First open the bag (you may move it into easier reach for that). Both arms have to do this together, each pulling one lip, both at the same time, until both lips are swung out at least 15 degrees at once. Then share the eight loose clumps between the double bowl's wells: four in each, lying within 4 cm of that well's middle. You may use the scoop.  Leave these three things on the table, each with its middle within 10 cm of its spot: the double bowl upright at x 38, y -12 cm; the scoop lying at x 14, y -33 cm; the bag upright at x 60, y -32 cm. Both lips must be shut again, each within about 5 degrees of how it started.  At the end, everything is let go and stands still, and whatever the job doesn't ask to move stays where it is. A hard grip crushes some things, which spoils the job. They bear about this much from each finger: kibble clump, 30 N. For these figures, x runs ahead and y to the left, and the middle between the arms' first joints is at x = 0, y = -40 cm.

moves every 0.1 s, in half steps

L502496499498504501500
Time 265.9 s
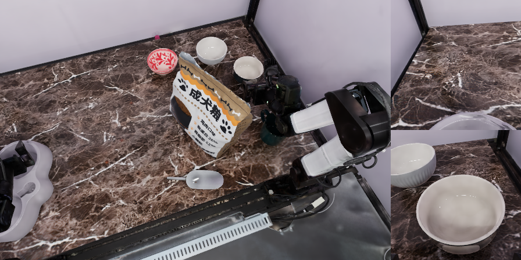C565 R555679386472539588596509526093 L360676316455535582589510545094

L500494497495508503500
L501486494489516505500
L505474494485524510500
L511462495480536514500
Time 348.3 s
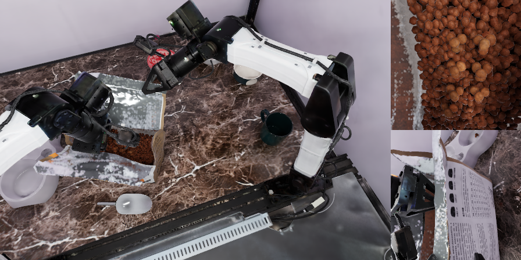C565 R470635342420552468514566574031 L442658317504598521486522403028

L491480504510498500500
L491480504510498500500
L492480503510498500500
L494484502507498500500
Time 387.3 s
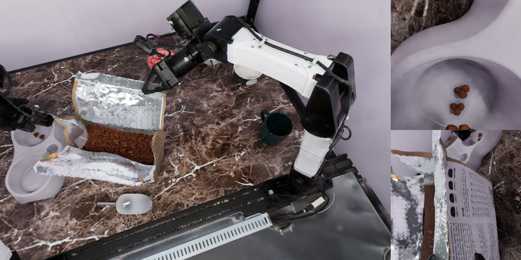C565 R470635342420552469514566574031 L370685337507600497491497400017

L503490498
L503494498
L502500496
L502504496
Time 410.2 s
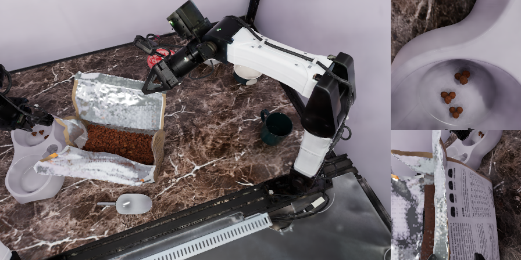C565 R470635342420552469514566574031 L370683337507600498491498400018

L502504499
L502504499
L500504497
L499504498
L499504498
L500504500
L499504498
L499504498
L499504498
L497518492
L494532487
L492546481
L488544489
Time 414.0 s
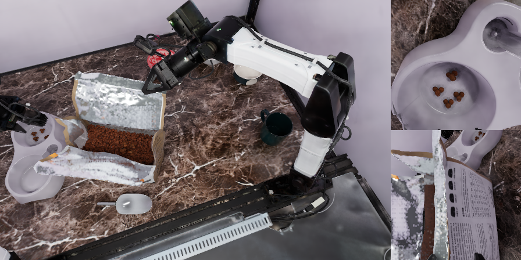C565 R470635342420552469514566574031 L374673332510599501490502401029

L516464498
L516466501
L514466502
L514468502
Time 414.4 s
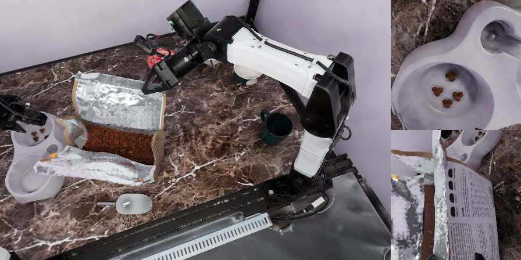C565 R470635342420552469514566574031 L374672332510599501490502401029

L513472501
L509478499
L504484499
L500488500
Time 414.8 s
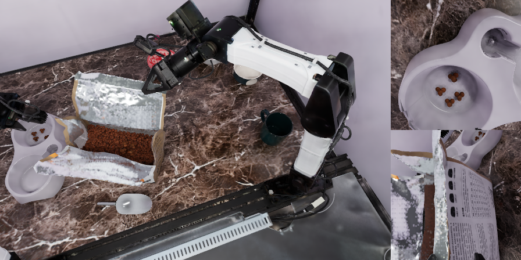C565 R470635342420552469514566574031 L376669332511599502491503400029

hold
hold
L498504501
L498504501
L498504501
L498504501
L498504501
L498504501
L498504501
L498504501
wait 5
L515472497506502498500
L530438494509502496500
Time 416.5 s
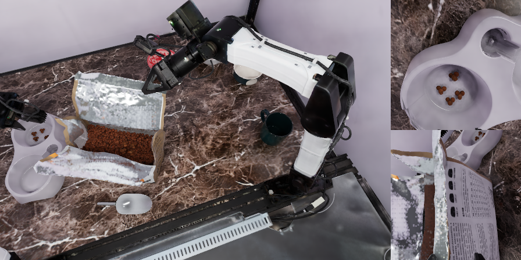C565 R470635342420552469514566574031 L376668332511599503491504400029

L551398489515504494500
L569362483520504491500
L591356473519504489500
L604370461515502487500
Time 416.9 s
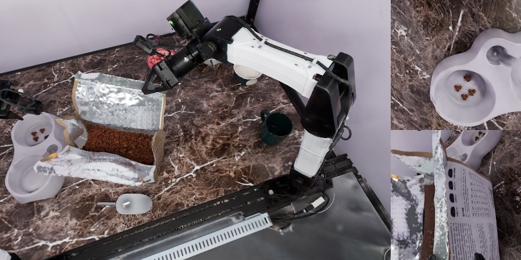C565 R470635342420552469514566574031 L385650333513598515487516402029

L605410455507500485500
L601442456501498484500
L593458462500498486500
L565474471498496490500
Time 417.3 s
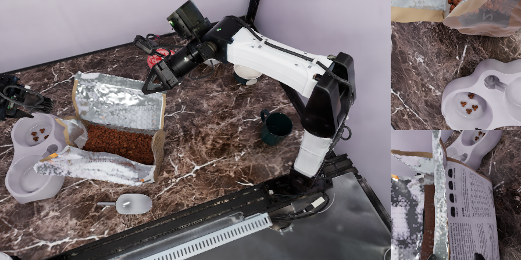C565 R470635342420552469514566574031 L400640328519596519486522403029

L568476472498496490500
L571476469498496490500
L583470468499496488500
L570474470499498488500
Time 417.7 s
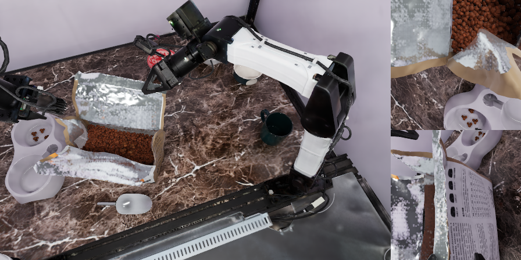C565 R470635342420552469514566574031 L412636325523595519485523404029

L570472470499496488500
L571474472499496488500
L584472470499496488500
L568474474500498490500
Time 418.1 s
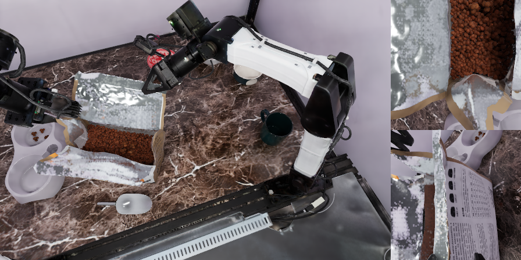C565 R470635342420552469514566574031 L423634321527595518485523404029

L566486476497496492500
L567498477495494493500
L572504477494496495500
L567530480495496496500
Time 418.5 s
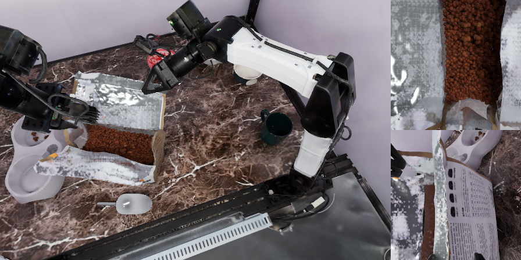C565 R470635342420552469514566574031 L434633317529594515484521403029

L554556486493494497500
L547578494494494499500
L535554505499494498500
L533546516506494498500
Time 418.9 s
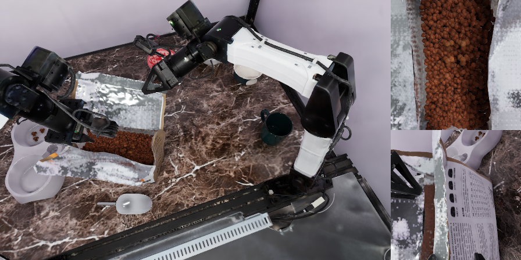C565 R470635342420552469514566574031 L440644314529595509484514402029

L525540522510494498500
L522550517509496499500
L520546515507496500500
L517532517509496499500
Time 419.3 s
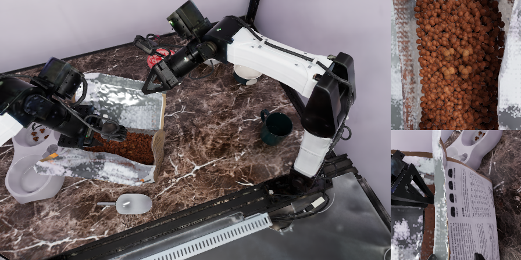C565 R470635342420552469514566574031 L443651314529595509485514402029

L514520517509496499500
L510518515509496499500
L509518513507498500500
L510520510506498501500
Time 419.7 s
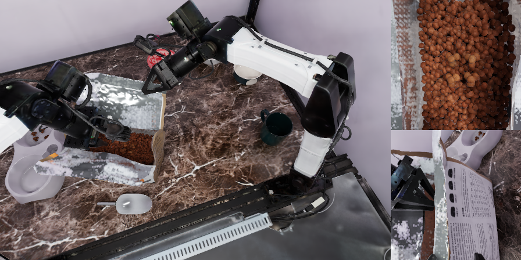C565 R470635342420552469514566574031 L444654315530595511486515402029

L509518509506498501500
L509522509
L506522508
L503516508
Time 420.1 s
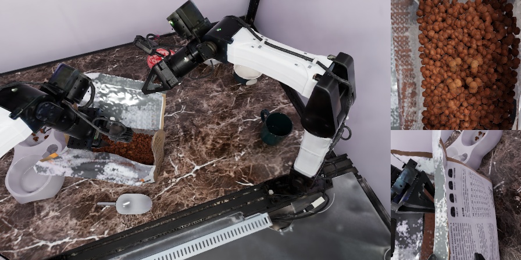C565 R470635342420552469514566574031 L445656316531595511486516402029

L503512508
L501512504
L501512504
L500512503
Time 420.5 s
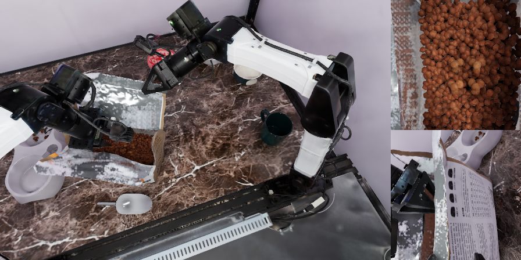C565 R470635342420552469514566574031 L445656316530595512486517402029

L500508503
L500504503
hold
hold
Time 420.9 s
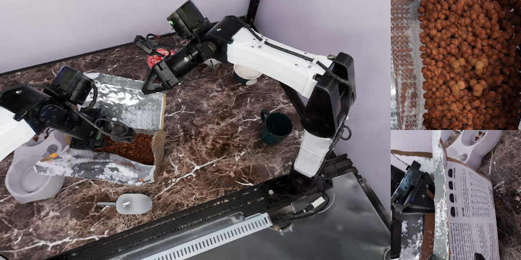C565 R470635342420552469514566574031 L445657317529595513487517402029

hold
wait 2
L503512500500500497500
L505524504504498495500
L516536508504498495500
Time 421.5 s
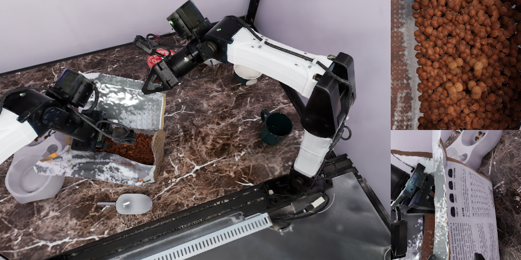C565 R470635342420552469514566574031 L445661316529595512487517402028

L523532515505498494500
L528520519505500494500
L522516517504500495500
L512518511
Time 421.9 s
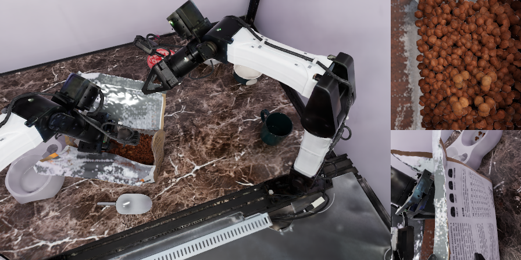C565 R470635342420552469514566574031 L448663318531594516488520403028

L516520506
L521520502
L524520500
L526520502
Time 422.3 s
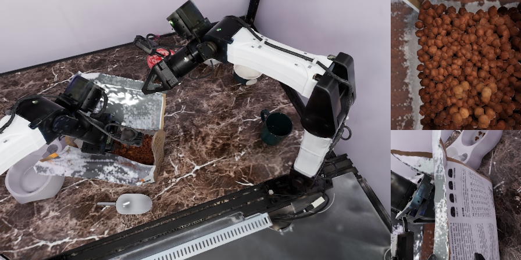C565 R470635342420552469514566574031 L451663317532593516488521403028

L522520504
L516520506
L511516509
L507516510
